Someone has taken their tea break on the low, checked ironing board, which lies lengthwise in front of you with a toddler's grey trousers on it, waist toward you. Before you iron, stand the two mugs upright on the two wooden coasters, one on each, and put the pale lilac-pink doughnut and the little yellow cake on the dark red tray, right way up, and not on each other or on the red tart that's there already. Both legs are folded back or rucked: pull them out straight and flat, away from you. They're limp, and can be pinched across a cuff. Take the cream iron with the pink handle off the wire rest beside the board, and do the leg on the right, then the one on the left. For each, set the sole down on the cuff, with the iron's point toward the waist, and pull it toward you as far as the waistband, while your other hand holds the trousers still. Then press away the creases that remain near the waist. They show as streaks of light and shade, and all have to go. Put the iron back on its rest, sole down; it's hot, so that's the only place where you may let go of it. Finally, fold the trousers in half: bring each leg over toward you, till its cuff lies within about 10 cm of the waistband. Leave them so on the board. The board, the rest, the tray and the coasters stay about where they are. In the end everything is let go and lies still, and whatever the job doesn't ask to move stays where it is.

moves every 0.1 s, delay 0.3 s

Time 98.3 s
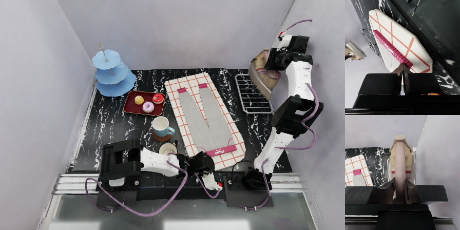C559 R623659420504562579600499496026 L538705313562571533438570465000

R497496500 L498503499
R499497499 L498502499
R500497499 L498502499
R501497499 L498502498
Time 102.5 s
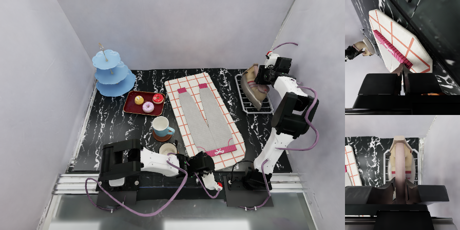C559 R621683422502559581600499499043 L538705313561572533437570465000

R493506474483500505500 L467408489497502504505
R492478477485500504500 L457405486497503501527
R492450483489500503500 L449409482497504501519
R471458489490500502500 L443418481497504503531
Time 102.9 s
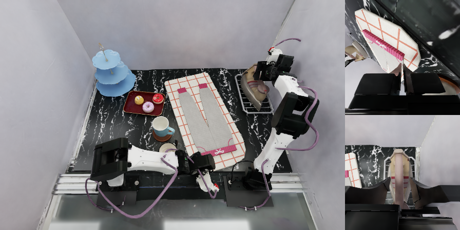C559 R621679424502555583600497499062 L528699309546585524424552462008

R449479491489500502500 L441424479497505504519
R426523489483498503506 L449428481498505502527
R417551490478498503506 L455431484498505499515
R422560490478499502508 L470439490501504494517
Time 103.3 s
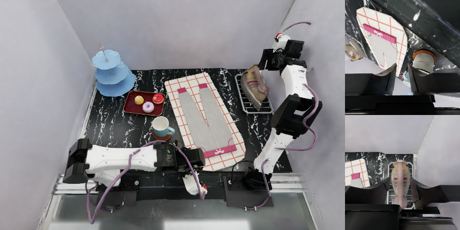C559 R619658426503552585600496499062 L511680303538592514418540460042

R430565491479501501500 L482445495502503491508
R434572492478502501506 L495457500504502488505
R435578493476502500500 L505463504506501487500
R433579493476502499505 L510468507507501486500
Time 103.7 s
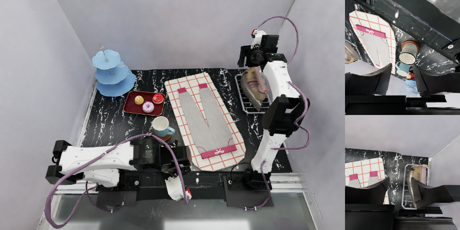C559 R590658428494556583599497510069 L496667296529596506412529461067

R433572493478501498500 L513469508507501485500
R434564494481500497506 L516468509507501483500
R435559496483500497500 L517468509508501483500
R455562497485501497500 L517470509507500484500
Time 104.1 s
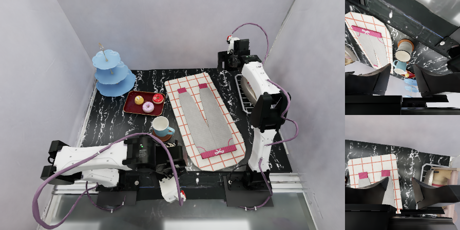C559 R566670431489564576599499515075 L492665295525597503411524461069

R474568496487503496500 L514477508507500487500
R498574490486505495500 L511488507505500492500
R509572492489506495500 L508497505504501497500
R515573491489506495500 L505501503
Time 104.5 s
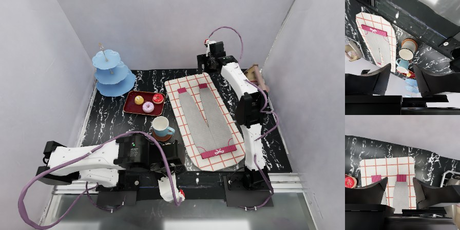C559 R542678434483566573597501523079 L494658295535594505414534462069

R515573489488505496500 L502503501
R514563489489505496500 L500504500
R513558489489504496500 L499504499
R513554488489504496500 L499505499
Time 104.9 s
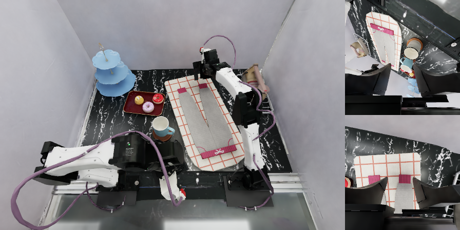C559 R539690433484569571597500522079 L496656297540591509416541464069

R514553487488504495500 L499505499
R514550486487504495500 L499504499
R515548485487504495500 L498504499
R515546485487504495500 L498503499
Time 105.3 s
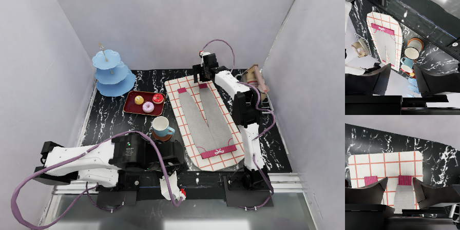C559 R539695434484568571598500522079 L497656297541591509416541464069

R515544485488504495500 L498502500
R515543485488504495500 L498502500
R515544485488504495500 L498501500
R514540486488504496500 L498501500
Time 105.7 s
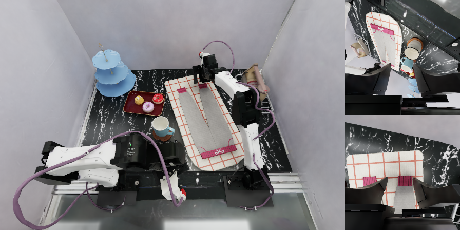C559 R539696434484568571598500522079 L497656297540591509416540464069

R512530488490503497500
R509515491494503498500
R505502496498502499500
R505501496
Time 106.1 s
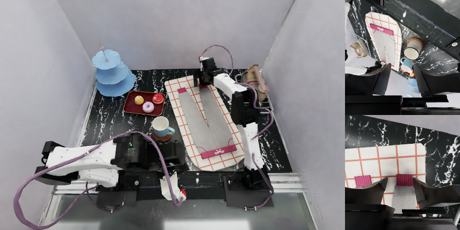C559 R541705431487573567598499520079 L496657297540591509416540464069

R505501496
R504501496
R504501496
R504501496
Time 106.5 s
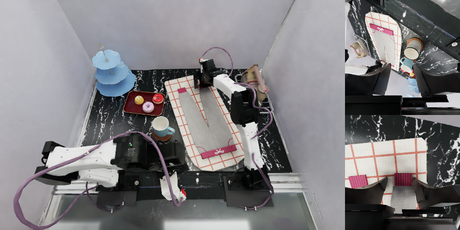C559 R541707431488575565598499519079 L496657297539592509415540464069

R503501496
R502501497
R501501497
R501501498
hold
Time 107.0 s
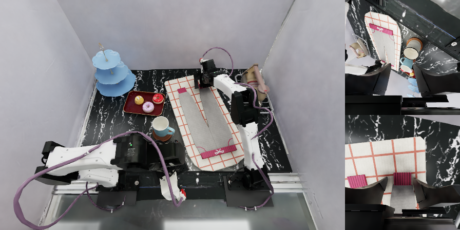C559 R542707430489575565598499518079 L496657297539592509415539464069

R500500499499499500463
R500500499499499500463
R499500500499499500472
R496500501500499500490
R496500501500499500490
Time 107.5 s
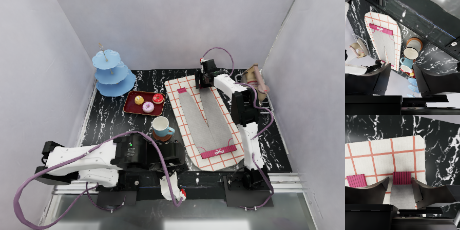C559 R543707430490576564598499518062 L496657297539592509415539464069

R496499502501499500490
R497490500499499500490
R497482498497499499490
R497470499
R496459504502499501490
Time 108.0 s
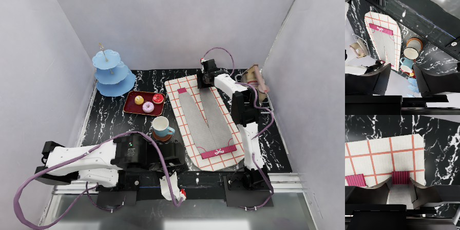C559 R544707429490576564598499517053 L496657297539592509415539464069

R495453503505499502490
R495451502506499502490
R495445499508498503490
R495434497510498503490
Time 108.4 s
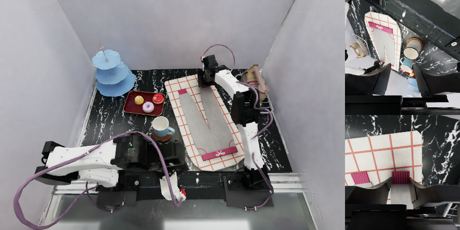C559 R544701427492581558598498517053 L496657297539592509415539464069

R496429493511498504490
R496427490512498504490
R496432486512498504490
R496439483511498504490
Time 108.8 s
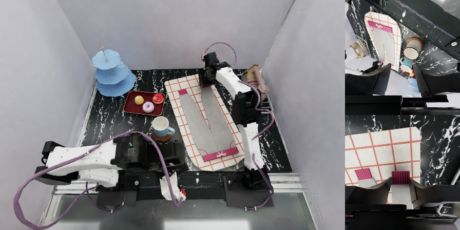C559 R545696423493583555598497517053 L496657297539592509415539464069

R497446481510498503490
R498449480509498503490
R498452478509498503490
R497453477509498503490
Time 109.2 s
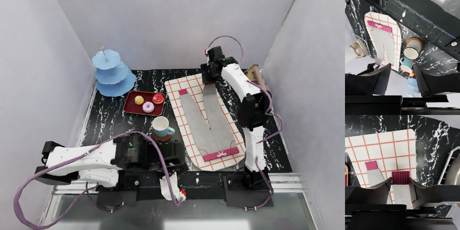C559 R547682417492582557599498517053 L496657297539592509415539464069

R497455475510497503490
R496457474510497503490
R496461472510497503490
R495464472510497503490
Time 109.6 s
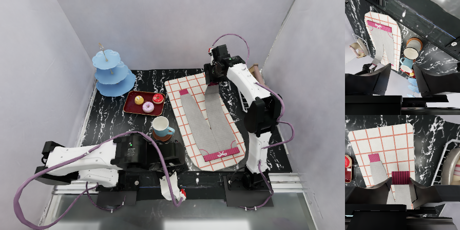C559 R550674408492582557599498517053 L496657297539592509415539464069

R495469471510497503490
R496472471510498503490
R496475472510498503490
R496477473510498503490
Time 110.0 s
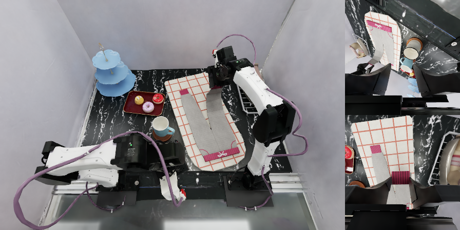C559 R552669396492582557598498518053 L496657297539592509415539464069

R496480474510498504490
R496484474510499504490
R496489473511499504490
R495492473511499504490
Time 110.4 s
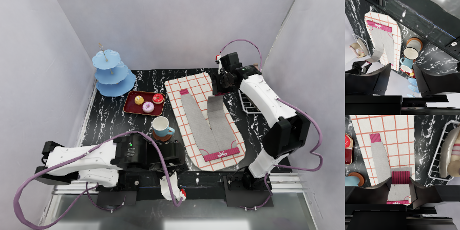C559 R554667383491582556598497519053 L496657297539592509415539464069

R495496474512499505490
R494499475512499505490
R493505478512499506490
R492508480512499506490
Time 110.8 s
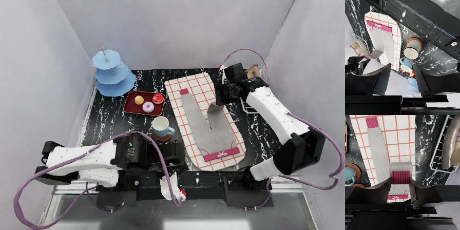C559 R557669370492583555598496520053 L496657297539592509415539464069

R491512484512499507490
R490515487512499507490
R489517492513499507490
R488519496513499507490
